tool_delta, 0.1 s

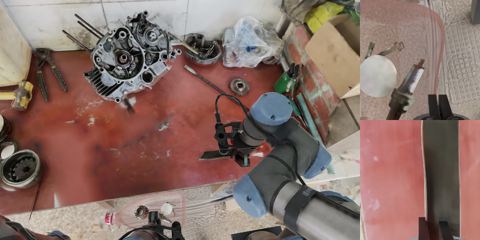R 237 735 258, 0 100 0, -11 0 99, 9. L 4 848 38, 21 95 23, 9 22 -97, 3. Camera 795, 7 89 46, 100 -8 0

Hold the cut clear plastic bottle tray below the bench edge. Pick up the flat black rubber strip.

R450496504500500500491 L500500500500500500497
